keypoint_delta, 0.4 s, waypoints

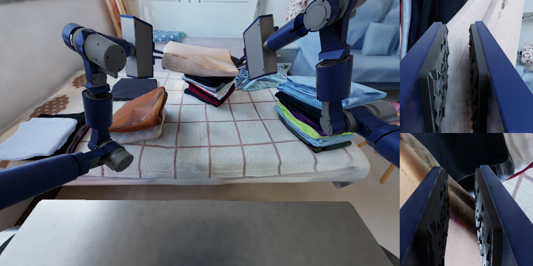R 165 222 558, -19 61 77, 24 79 -57, 11. L -152 199 578, 29 38 88, 13 -92 36, 9. Base. Camera 539, 1 76 65, 100 -2 0

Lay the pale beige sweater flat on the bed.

R500500500501503498499496503 L500500500 B499479500
